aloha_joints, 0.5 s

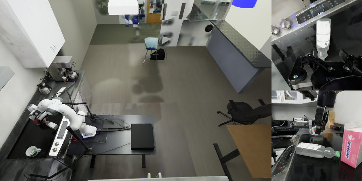R joints -10 22 -3 -112 4 125 9, 560 -121 130, -16 7 -99, 42 91 -1, 89. Camera -718 854 1877, -1 -66 -75, -100 1 0
[-0.179, 0.379, -0.048, -1.950, 0.063, 2.175, 0.164, 1.00]

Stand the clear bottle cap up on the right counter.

[-0.177, 0.483, -0.043, -2.020, 0.077, 2.344, 0.154, 1.00]
